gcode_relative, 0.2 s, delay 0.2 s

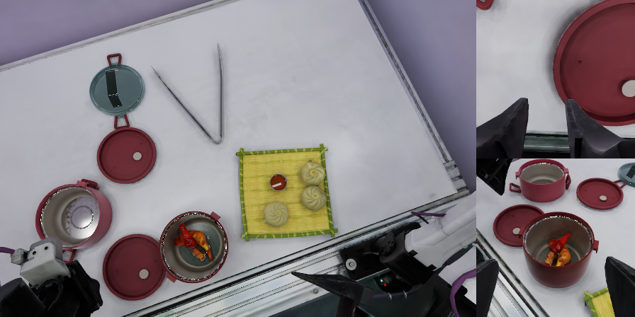R 30 -36 278, 66 75 0, 75 -66 1, 81. L 158 324 98, 48 3 -88, 4 -100 -1, 30. Camera 156 -4 755, 22 -8 -97, -34 -94 0

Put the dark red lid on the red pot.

T2 G91 G1 X0.3 Y0.3 Z0.4 A0.0 B0.0 C0.0 S29.6
